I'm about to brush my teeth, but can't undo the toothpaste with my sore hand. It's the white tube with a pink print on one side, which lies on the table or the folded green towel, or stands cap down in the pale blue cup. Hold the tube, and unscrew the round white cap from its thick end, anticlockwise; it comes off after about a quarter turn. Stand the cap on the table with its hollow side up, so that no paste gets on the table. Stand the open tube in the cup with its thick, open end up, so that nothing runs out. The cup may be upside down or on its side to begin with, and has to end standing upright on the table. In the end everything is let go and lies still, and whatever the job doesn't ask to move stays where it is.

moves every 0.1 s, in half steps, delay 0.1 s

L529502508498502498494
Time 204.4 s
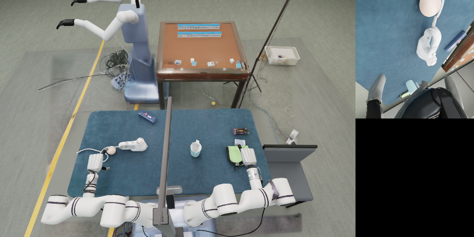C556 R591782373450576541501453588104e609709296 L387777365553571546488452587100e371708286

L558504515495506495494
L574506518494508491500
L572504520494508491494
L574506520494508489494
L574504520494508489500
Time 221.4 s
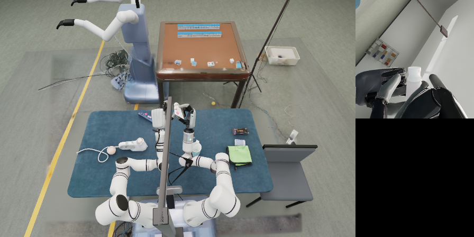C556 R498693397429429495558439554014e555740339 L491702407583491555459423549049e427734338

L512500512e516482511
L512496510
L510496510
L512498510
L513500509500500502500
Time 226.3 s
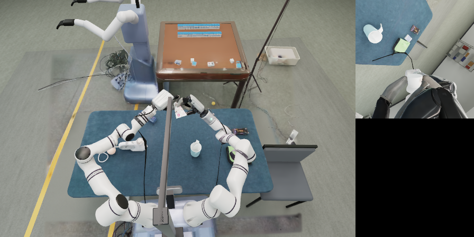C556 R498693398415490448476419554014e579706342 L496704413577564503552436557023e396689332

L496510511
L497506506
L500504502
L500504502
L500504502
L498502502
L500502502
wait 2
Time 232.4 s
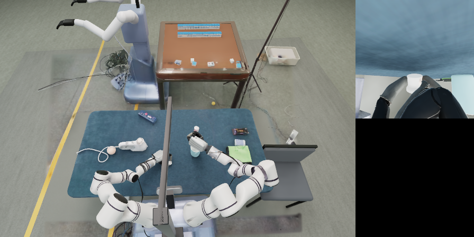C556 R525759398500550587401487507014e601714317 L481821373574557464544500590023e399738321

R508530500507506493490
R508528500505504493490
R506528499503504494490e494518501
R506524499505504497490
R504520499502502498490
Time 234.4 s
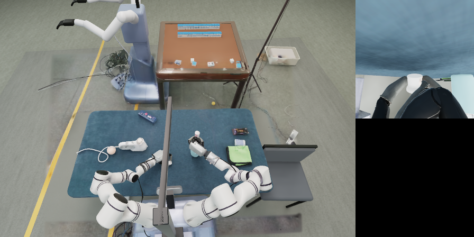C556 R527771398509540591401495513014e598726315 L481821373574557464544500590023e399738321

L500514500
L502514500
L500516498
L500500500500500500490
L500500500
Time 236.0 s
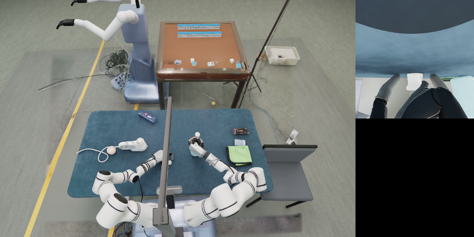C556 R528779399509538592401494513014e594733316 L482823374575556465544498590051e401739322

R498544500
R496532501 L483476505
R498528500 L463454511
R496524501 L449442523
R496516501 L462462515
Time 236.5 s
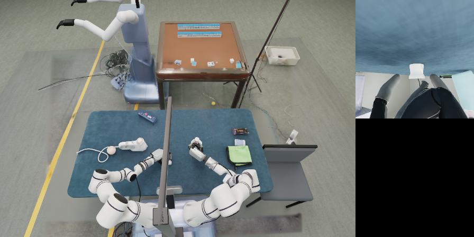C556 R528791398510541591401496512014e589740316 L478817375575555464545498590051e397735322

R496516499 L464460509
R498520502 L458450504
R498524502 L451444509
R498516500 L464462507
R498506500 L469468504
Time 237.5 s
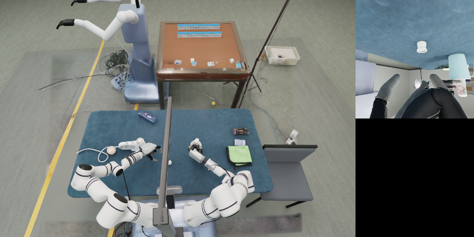C556 R528796398510541591401496512014e584745316 L464800378575555464544498590051e386716321

L487486502
L489486502
L489486502
L490486500
L492490500
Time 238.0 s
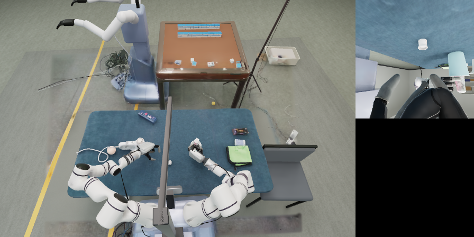C556 R528796398510541591401496512014e584745316 L461797378575556464544498590051e385713321

L496494501
hold
hold
hold
R502500500500500500540
R502500500500500500540
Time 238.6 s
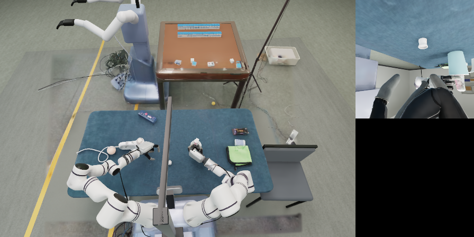C556 R528796398510541591401496512017e584745316 L460796378575556464544498590051e384712320

R502500500500500500534
R502502500500500500515
R502502500500500500508
hold
hold
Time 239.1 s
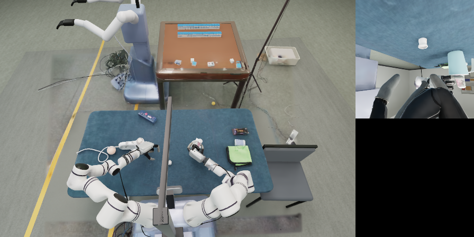C556 R528796398510540591401496512052e585745316 L460796378575556464544498590051e384711320

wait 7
R499486473
R498472447
R501474443
R524456458
R549436469
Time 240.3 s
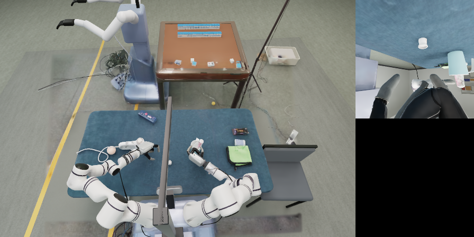C556 R527791389509540591401496512052e592740312 L460796378575556464544498590051e384711320

R566426484
R570426497
R573424504
R572424506
R544454504
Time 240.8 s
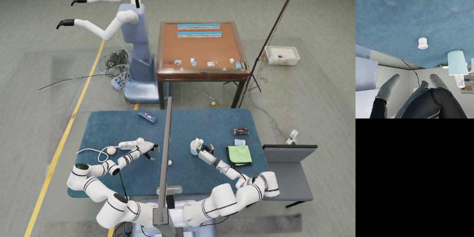C556 R543772386509541591401496511052e603722308 L460796378575556464544498590051e384711320

R518484503
hold
hold
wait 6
R530500502
R558500503
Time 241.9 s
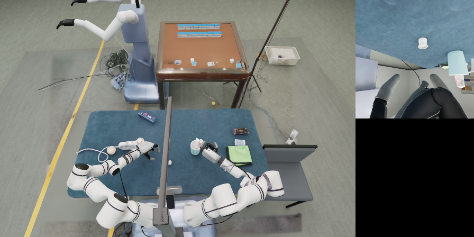C556 R547768387509541591401495512052e605717307 L460796378575556464544498590052e384711320

R564500504
R538500501
R531500500
R531502500
R531502500
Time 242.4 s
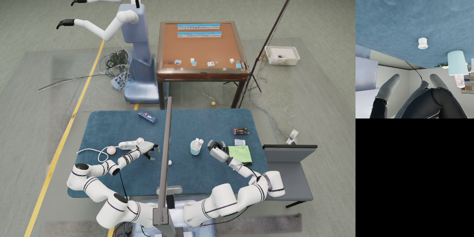C556 R559768388509541591401496512052e605716306 L460796378575556464544498590052e384711320

R523504498
R518504499
R515504499
R512502500
R513502498
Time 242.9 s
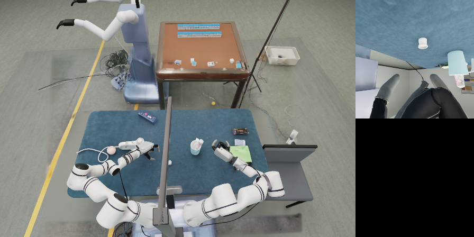C556 R565768388510540591401496512052e605717306 L460796378575556464544498590052e384711320

R513502498
R508504500
R504504499
hold
R496502497
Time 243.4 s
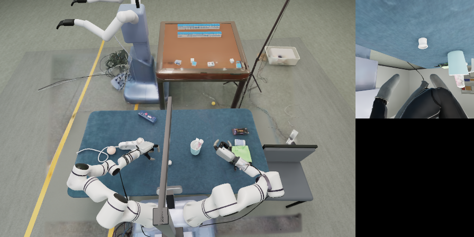C556 R568768388510540591401496512052e605718306 L460796378575556464544498590052e384711320

R496504497
R498504500
R498502500
hold
hold
hold
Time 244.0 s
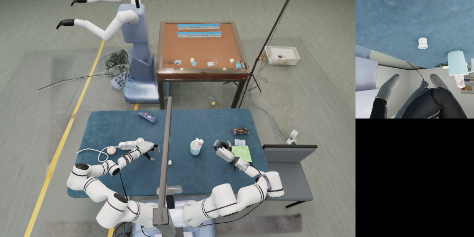C556 R568768388509541591401496512053e605718306 L460796378575556464544498590052e384711320

hold
hold
hold
hold
hold
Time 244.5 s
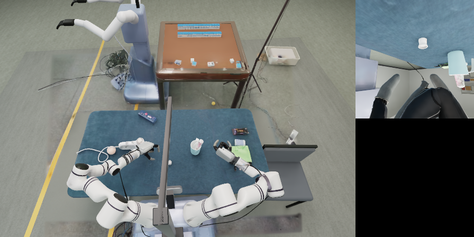C556 R568768388509541591401496512053e605718306 L460796378575556464544498590052e384711320

hold
hold
hold
hold
hold
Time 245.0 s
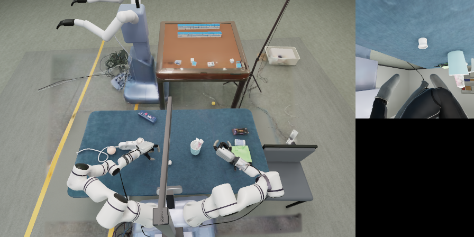C556 R568768388509541591401496512053e605718306 L460796378575556464544498590052e384711320

hold
hold
hold
hold
hold
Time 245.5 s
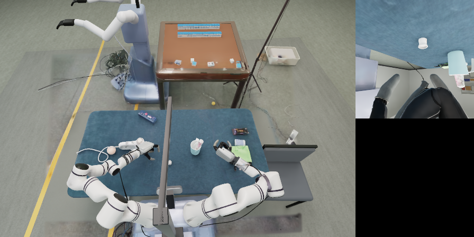C556 R568768388509541591401496512053e605718306 L460796378575556464544498590052e384711320

done
